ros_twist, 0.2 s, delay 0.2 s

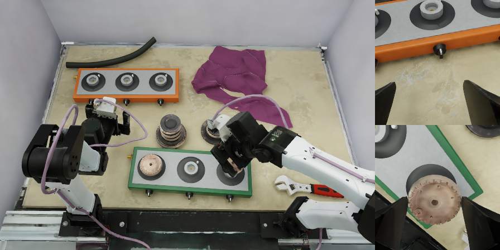R 178 -116 115, 32 35 -88, 74 -67 0, 72. L 369 278 67, 97 -14 -22, -15 -99 -7, 88. Camera -175 32 962, 49 -1 -87, 1 -100 1

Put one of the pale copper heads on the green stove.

right_twist: {linear: {x: 0.002, y: -0.001, z: 0.000}, angular: {x: 0.00, y: 0.00, z: 0.00}}
right_gripper: {position: 0.057}
left_twist: {linear: {x: 0.000, y: 0.000, z: 0.000}, angular: {x: 0.00, y: 0.00, z: 0.00}}
left_gripper: {position: 0.088}
